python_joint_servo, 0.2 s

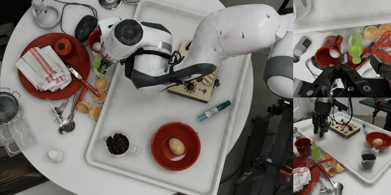R joints -15 56 14 -82 -28 154 19, 784 -51 151, 31 -5 -95, 7 100 -3, 46. Camera 485 363 1427, 10 -26 -96, -94 -35 0
arm.servo_j([-0.270, 0.981, 0.238, -1.439, -0.493, 2.686, 0.324])
arm.gripper.move(0.046)

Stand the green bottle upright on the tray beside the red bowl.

arm.servo_j([-0.291, 1.016, 0.272, -1.372, -0.468, 2.660, 0.273])
